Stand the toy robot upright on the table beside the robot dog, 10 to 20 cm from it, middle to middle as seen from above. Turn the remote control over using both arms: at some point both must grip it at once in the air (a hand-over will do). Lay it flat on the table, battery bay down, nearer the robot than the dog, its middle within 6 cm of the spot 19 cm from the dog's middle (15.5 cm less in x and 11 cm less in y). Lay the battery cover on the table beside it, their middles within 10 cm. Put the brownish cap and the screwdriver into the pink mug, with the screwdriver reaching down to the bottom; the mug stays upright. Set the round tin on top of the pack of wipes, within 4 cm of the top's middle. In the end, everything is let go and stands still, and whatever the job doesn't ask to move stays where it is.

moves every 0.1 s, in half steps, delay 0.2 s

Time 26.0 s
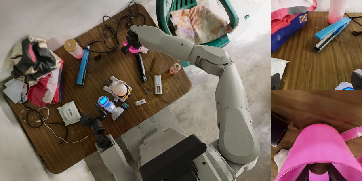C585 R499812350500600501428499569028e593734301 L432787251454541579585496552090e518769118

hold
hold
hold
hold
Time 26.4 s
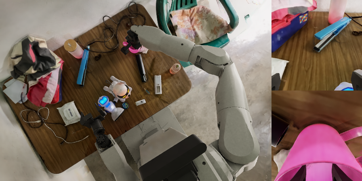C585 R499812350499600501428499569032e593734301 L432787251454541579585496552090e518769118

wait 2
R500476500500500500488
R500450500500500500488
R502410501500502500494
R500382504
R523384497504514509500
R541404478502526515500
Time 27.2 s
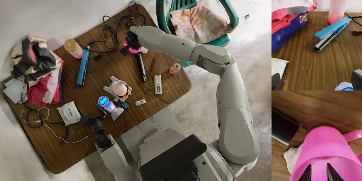C585 R499805347501600499427502568019e596732302 L432787251454541579585496552090e518769118

R565458457500530516500
R577510446497528512500
R562530451496520507500
R555526451496520507500
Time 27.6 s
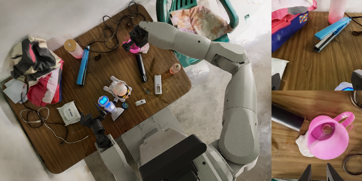C585 R504786344489599503440491579019e610727303 L432787251454541579585496552090e518769118

R549514453499526513500
R541504459499522513500
R554518453497522510500e570520449
R560526447496528511500e575524438
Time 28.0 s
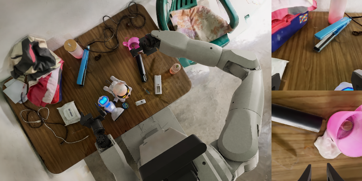C585 R513791335482598503453488588019e624730295 L432787251454541579585496552090e518769118

R547524449496524511500e565522443
R546524435496528514500e571524433
R550528428496532514500e574528419
R542522439497526512500e559522433
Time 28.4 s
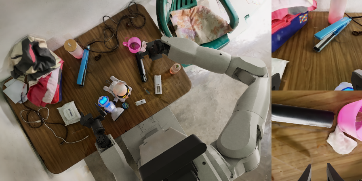C585 R521793329476597505467486594019e635733287 L432787251454541579585496552090e518769118

R540524426496530514500e562530416
R540528414496536519500e566540395
R533524426496530514500e551534412
R531528414495536516500e560520412
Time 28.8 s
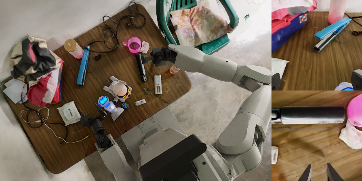C585 R525796321469595509481485597019e643737278 L432787251454541579585496552090e518769118

R527530400495542520500e569480443
R526524413495530513500e555476463
R523524418496532511500e545496448
R510520417496532514500
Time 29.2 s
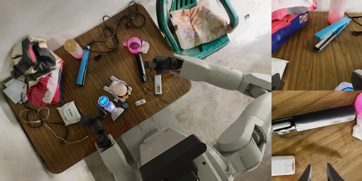C585 R527799311461591515501485599019e650739268 L432787251454541579585496552090e518769118

R503518432496524511500
R490520419493526515500e510540422
R486524407495528516500e507544411
R488518423495520513500
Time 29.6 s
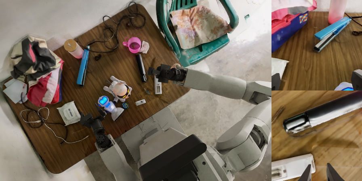C585 R530802302459588523520485597019e656741258 L432787251454541579585496552090e518769118

R484516425492520514500
R483512431496524514500
R483508443499522513500e497524442
R480516432495520513500e498518450
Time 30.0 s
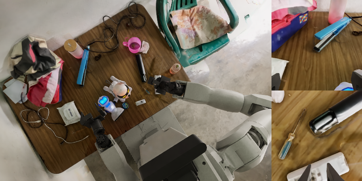C585 R528805288455585528537489592019e656748243 L432787251454541579585496552090e518769118

R484516441495518513500
R490506470503520511500
R488508465498512508500
R489516472496510507500
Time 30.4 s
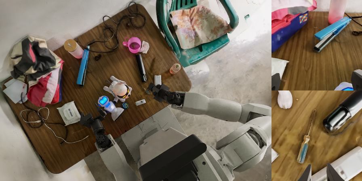C585 R525808279453581535551493586019e655753231 L432787251454541579585496552090e518769118

R490516494500512507500e495504497
R491516499500512507500e496502507
R495518501500506504500
R496512507501506503500
